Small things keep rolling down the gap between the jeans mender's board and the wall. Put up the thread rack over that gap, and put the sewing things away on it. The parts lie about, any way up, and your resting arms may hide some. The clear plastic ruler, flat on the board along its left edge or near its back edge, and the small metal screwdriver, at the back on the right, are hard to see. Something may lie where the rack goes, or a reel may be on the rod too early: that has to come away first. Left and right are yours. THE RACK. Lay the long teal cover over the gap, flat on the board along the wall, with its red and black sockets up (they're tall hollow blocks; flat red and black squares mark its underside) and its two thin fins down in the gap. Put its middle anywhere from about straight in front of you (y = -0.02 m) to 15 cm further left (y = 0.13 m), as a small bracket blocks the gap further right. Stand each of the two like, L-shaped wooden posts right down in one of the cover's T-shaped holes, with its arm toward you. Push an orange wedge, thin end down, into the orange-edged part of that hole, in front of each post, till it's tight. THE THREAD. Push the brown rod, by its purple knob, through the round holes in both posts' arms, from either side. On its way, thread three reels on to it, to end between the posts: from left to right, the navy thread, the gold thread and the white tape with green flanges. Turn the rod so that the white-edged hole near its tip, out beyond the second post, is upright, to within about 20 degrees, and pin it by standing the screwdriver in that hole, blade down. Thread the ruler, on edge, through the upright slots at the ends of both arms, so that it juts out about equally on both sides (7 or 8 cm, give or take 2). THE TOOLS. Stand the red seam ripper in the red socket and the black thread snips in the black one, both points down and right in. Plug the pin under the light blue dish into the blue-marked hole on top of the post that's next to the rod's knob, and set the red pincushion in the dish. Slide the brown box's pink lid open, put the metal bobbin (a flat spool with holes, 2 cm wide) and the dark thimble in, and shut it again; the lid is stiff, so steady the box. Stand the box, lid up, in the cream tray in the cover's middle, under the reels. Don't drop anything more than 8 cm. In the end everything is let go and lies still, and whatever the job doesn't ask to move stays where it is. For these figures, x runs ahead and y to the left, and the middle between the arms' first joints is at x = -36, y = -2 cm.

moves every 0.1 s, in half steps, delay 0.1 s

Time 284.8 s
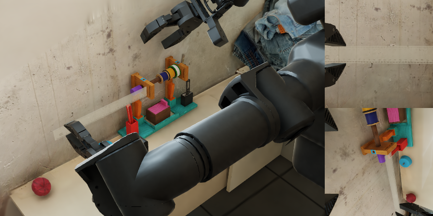C538 R490650520426567506447447434108e619615547 L438680463435499576500600501033e492616354

L494500495500500500490
hold
L496500498500500500504
hold
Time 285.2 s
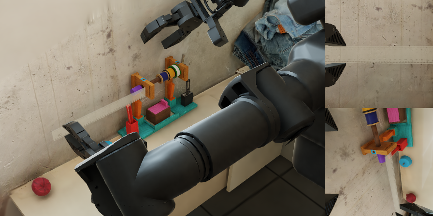C538 R490650520426567506447447434108e619615547 L437680462435499576500600501033e492615354

L500500500500500500490
L511500489500494500490
L518502480500492502504
L521504486500494500500
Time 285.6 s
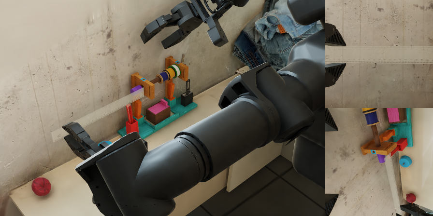C538 R490650520426567506447447434108e619615547 L439680460433498574498600501033e492615354

L511504493500498500490
L506498501
L504500502500500500504
L504500502
